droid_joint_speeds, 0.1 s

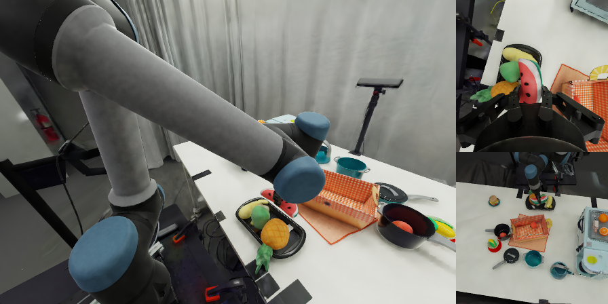R joints -212 -81 120 -122 -78 -132, 471 -74 134, 0 24 -97, 99 16 4, 42. Camera 105 -327 558, 49 73 -48, 80 -60 -10

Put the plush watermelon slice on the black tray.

[-0.02, -0.03, 0.00, -0.01, 0.01, 0.01, 0.96]
